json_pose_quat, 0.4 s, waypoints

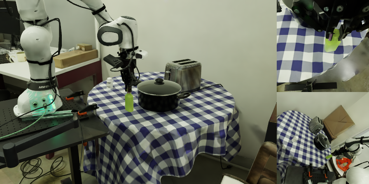R 346 -200 160, -1 3 -100, -4 -100 -3, 19. Camera -207 -1185 609, 49 79 -38, 85 -53 0
{"arm": {"position": [0.346, -0.200, 0.160], "rotation": [0.013, -1.000, 0.020, 0.004], "gripper": 0.019}}

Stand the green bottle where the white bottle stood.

{"arm": {"position": [0.358, -0.247, 0.120], "rotation": [0.002, -1.000, 0.024, 0.001], "gripper": 0.000}}
